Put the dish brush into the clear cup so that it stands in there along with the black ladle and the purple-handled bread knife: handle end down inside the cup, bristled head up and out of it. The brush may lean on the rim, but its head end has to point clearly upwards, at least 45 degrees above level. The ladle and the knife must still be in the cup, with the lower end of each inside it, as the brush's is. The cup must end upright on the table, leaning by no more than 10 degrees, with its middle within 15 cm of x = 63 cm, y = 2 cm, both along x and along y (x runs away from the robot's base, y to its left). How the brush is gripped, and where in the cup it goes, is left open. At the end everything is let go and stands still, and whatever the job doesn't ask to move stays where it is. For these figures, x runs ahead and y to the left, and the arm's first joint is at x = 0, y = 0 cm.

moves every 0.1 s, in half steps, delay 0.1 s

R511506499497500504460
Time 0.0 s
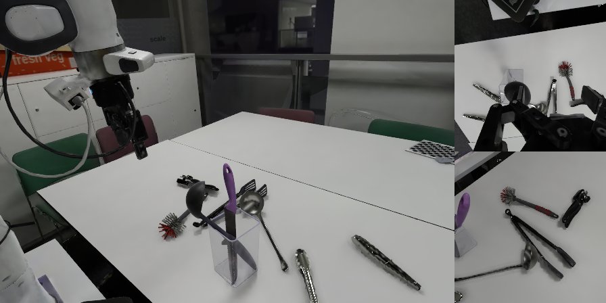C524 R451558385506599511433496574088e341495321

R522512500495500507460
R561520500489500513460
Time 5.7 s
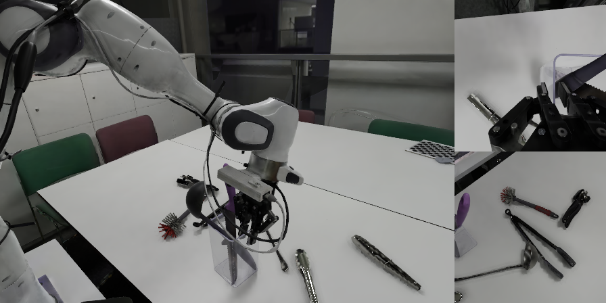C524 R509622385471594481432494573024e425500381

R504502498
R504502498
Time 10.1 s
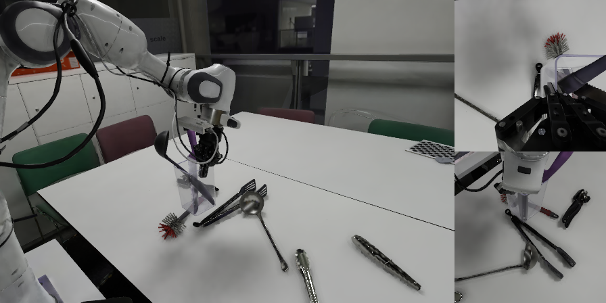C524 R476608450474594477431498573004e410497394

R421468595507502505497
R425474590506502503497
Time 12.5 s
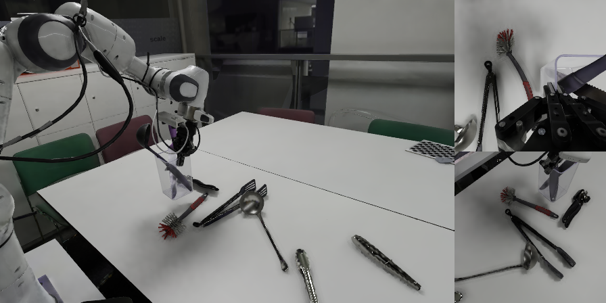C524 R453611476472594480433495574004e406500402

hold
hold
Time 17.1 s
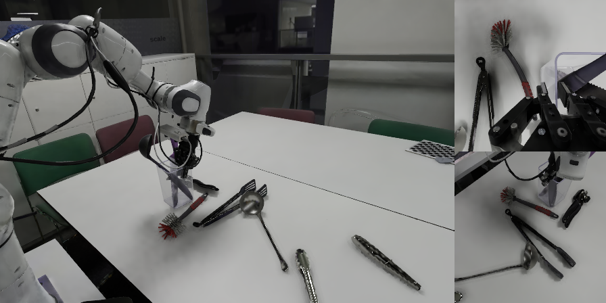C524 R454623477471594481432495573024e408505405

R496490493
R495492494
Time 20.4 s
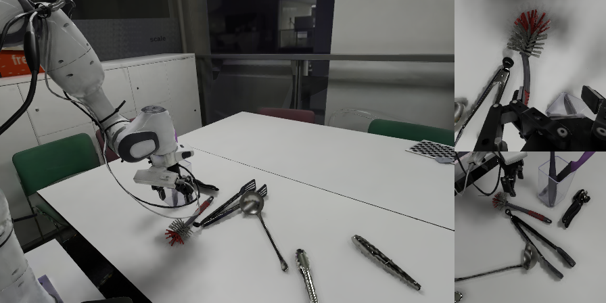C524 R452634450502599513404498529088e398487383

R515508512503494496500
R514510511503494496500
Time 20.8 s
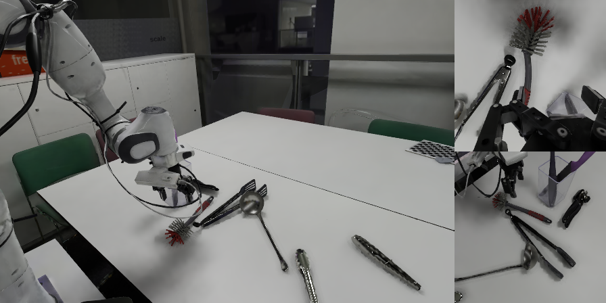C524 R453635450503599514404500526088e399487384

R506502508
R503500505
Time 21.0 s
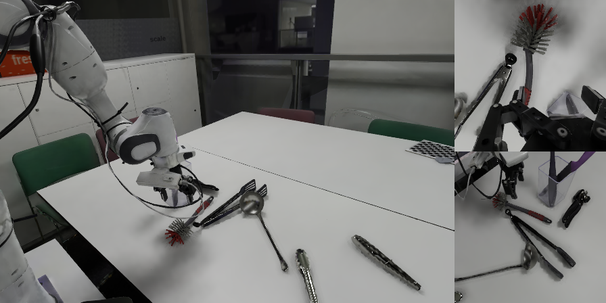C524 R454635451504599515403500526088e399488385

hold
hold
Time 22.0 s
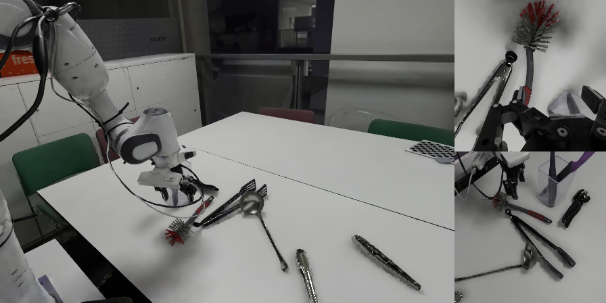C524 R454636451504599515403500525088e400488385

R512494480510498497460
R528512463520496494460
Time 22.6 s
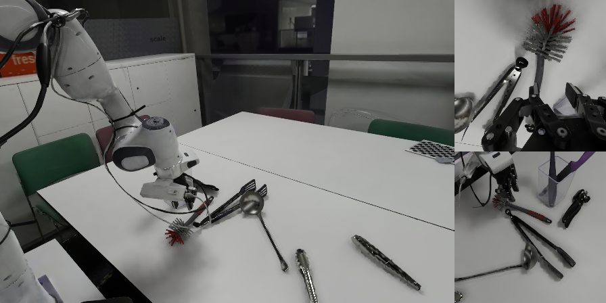C524 R459638446506596527403499524042e405489382

R504576495504496498490
R504576507
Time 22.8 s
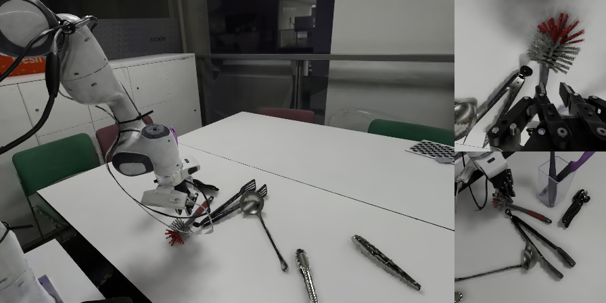C524 R459642443506596528403499523027e409491382

R506566512
R509556513
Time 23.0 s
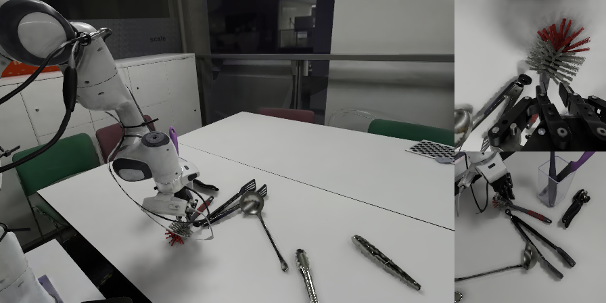C524 R459647443506596529403500523027e415494383

R509540513
R506530511
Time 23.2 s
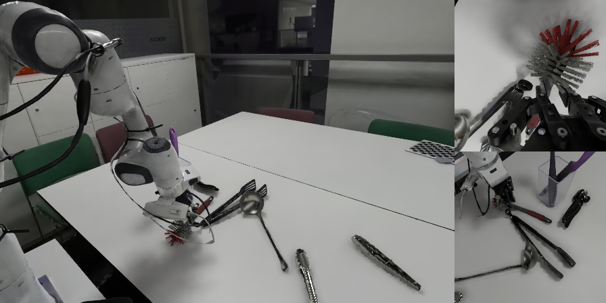C524 R459650443506596529403500523027e419497383

R505520509
R506512508
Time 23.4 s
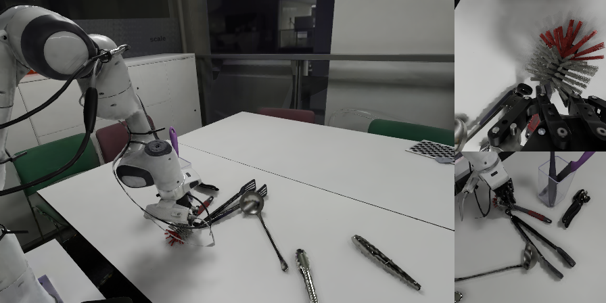C524 R459652443506596529403499523027e422498384

R506506508
R508504507
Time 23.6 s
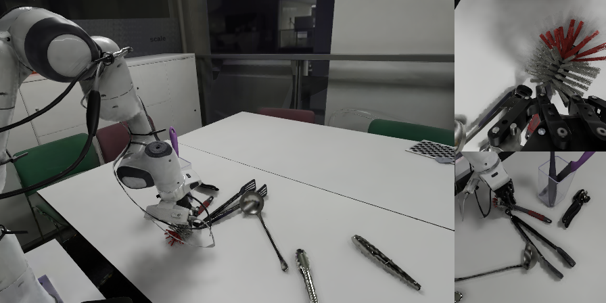C524 R459653443506596529403499523027e423499384

R507504505
R505504504
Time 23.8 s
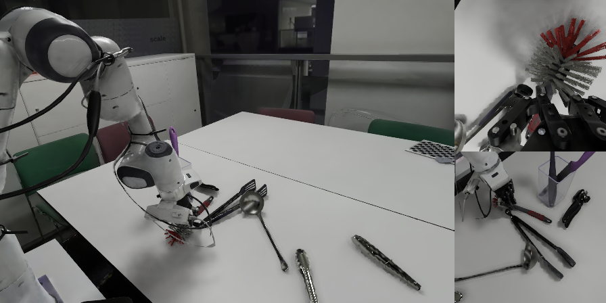C524 R459653444506595529403499523027e423499384

R504504503
hold
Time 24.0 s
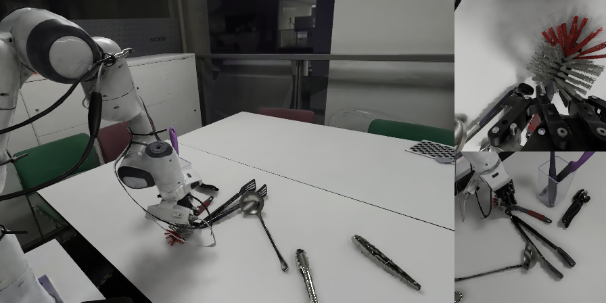C524 R460653444506595529403499522027e423500384

hold
hold
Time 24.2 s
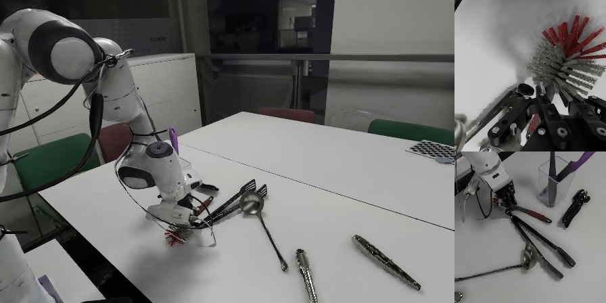C524 R460653444506595529403499522027e424500384

hold
hold
R504500498500500500473
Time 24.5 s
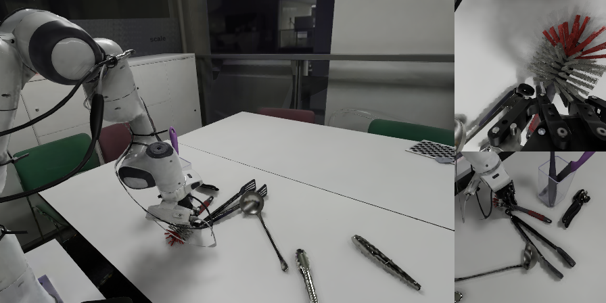C524 R460654444506595529403499522027e424500384

R508502498500500500473
R508502498500500500477
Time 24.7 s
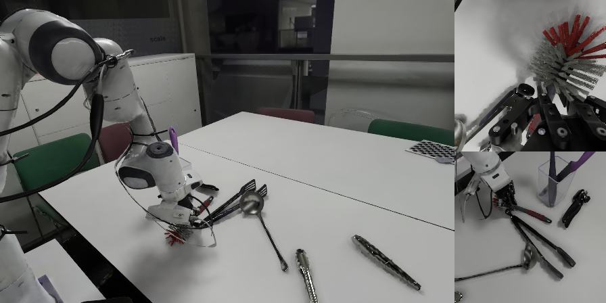C524 R460654444506595530403499523019e424500384

R505502497498500501486
R504502498498500501486
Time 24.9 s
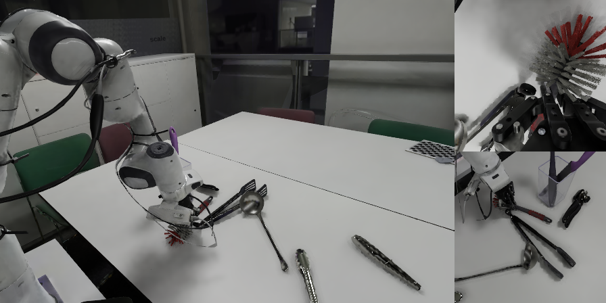C524 R461654444506595530403500523014e424500384

R502502499498498501486
hold
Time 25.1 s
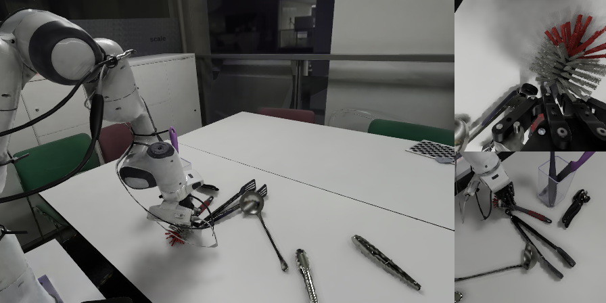C524 R461654444507595529403500523014e424500384

hold
R496502500
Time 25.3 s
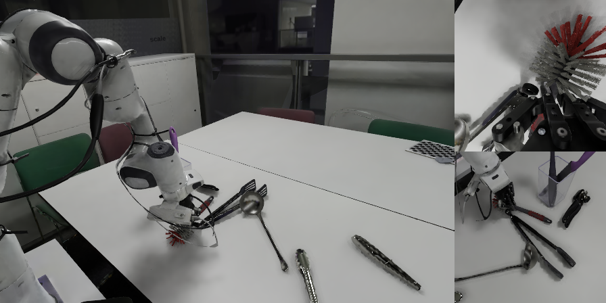C524 R461654444507595529403500523014e424500384

R495502498
R495502498
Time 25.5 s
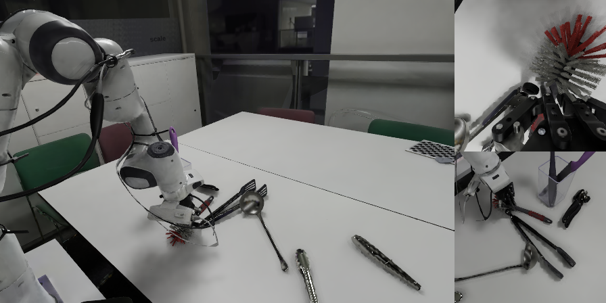C524 R462654444507595529403501523014e424500384

R495502498
R495502498
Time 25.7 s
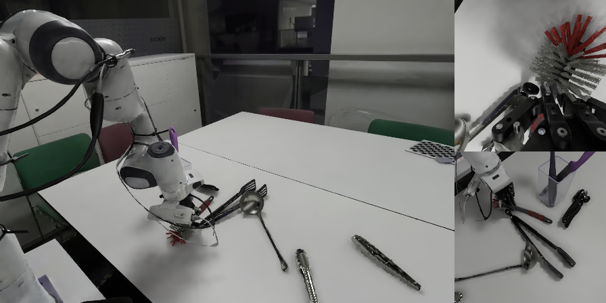C524 R462654444507595529403501523014e424500385

R495502498
R495502498
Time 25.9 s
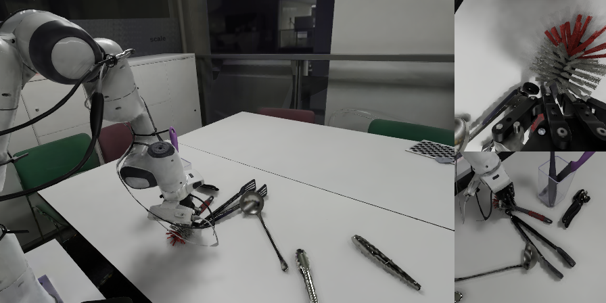C524 R462654444507595529403501522014e423500385

R495490498
R495480498
R494444497
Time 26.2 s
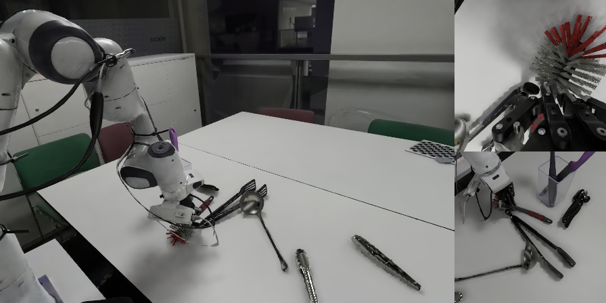C524 R462654444507595529403500522014e423500385

R492410497
R493378499496504502490
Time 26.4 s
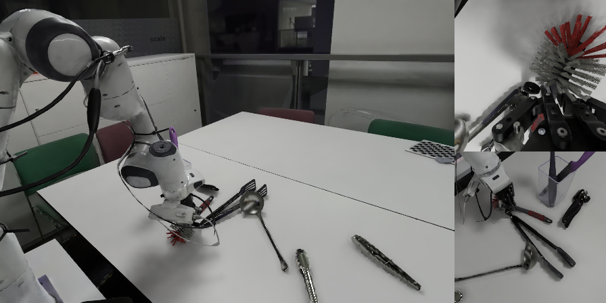C524 R462652444506596529402500521014e421499385

R486358498495506503490
R477362494488514506490
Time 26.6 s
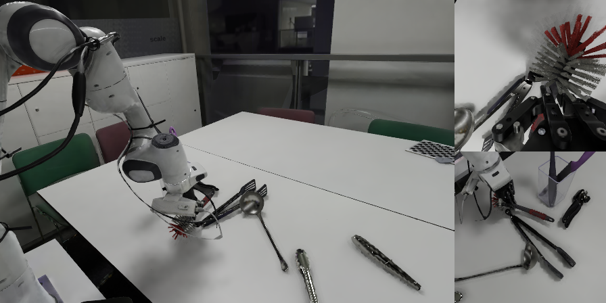C524 R464646445506596528402500521014e414494385

R470374491485520510490
R469384489478530514490
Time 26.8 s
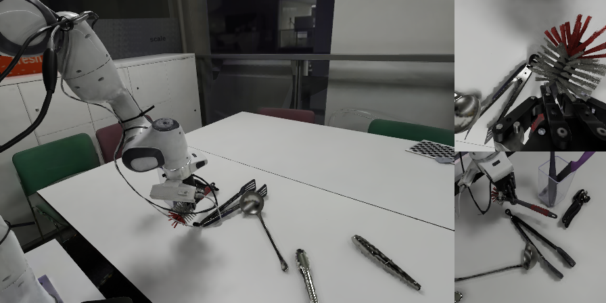C524 R464636447505597526403499522014e406489382

R472388490475538517490
R477382499469546523490
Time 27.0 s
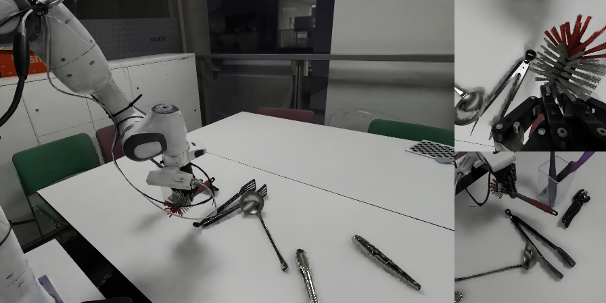C524 R463628447503598520404497528014e400486379

R482374509466552526490
R490372519466556529490
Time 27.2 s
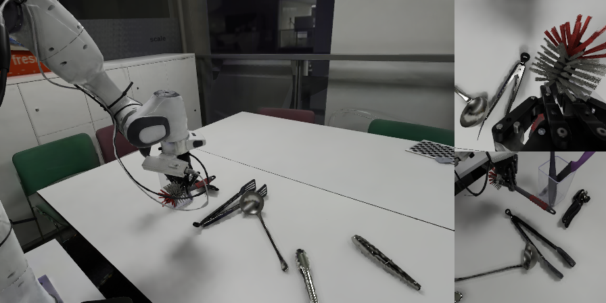C524 R461620447498599513408493538014e396484375

R493376526465558532490
R495386530465560536490
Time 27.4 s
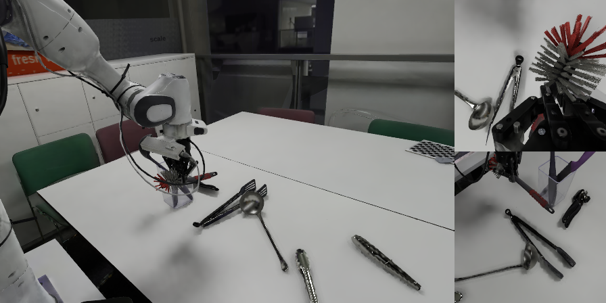C524 R459611449491599506414489550014e394483374

R500392534465562541490
R501402542468564546490
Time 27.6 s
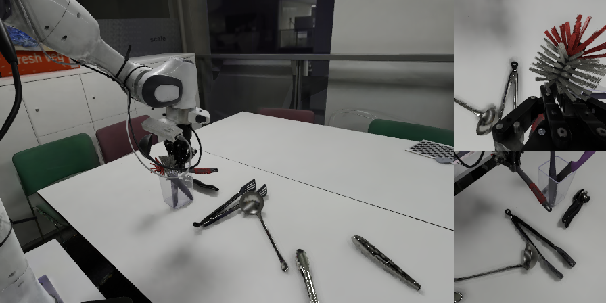C524 R458601450482598500423486563014e395483374

R503412553470566551490
R503418562473566557490
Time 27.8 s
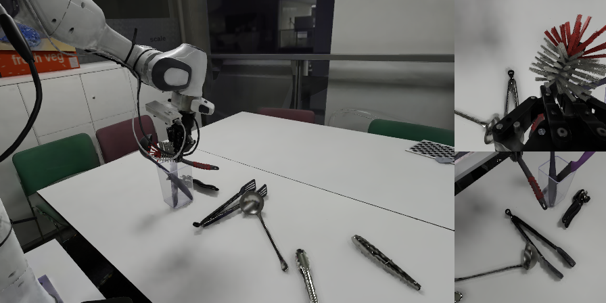C524 R457592452470595497436482575014e398484376

R504420565477566559490
R506422569481566564490
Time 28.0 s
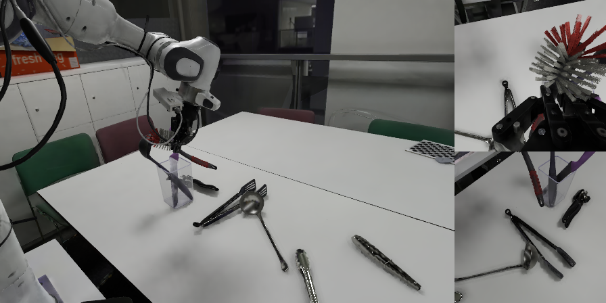C524 R456586456457590498451478585014e402487380

R509420570485566566490
R510422571491566570490
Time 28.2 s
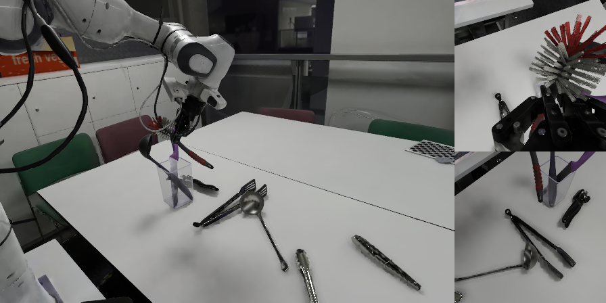C524 R455579461443582504469474592014e408490383

R508424572497564572490
R505430571502560573490
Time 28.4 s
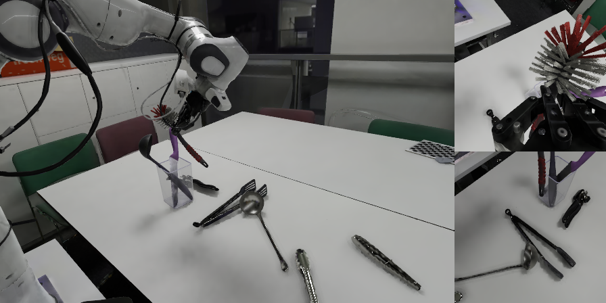C524 R456574467431571515490471595014e413494385

R505436570506556573490
R503448566511540573490
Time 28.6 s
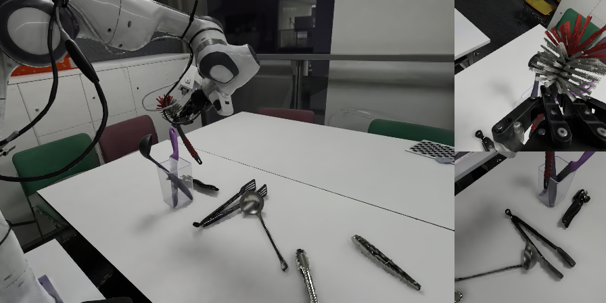C524 R456568472423557528510467594014e417496386

R498460562513526572490
R497480551513512563490
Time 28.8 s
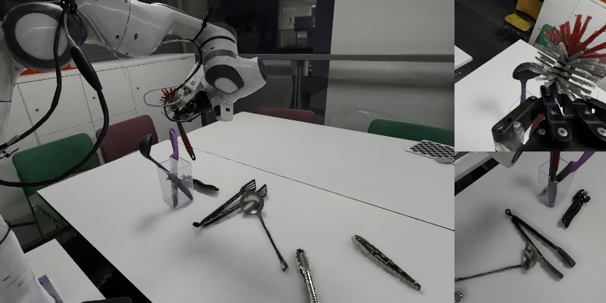C524 R456565477418542539525465590014e421499386

R501496540512504557490
R503504528507500544490
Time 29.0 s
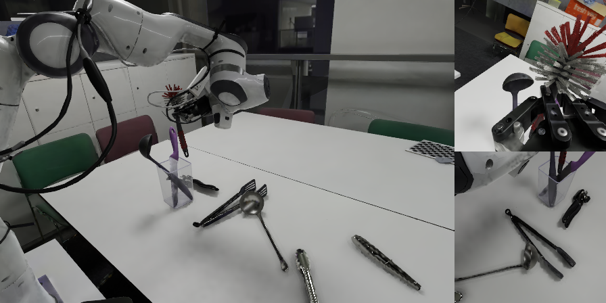C524 R455564481414527544533465588014e425502387

R506506515501500533490
R508498507498498522490
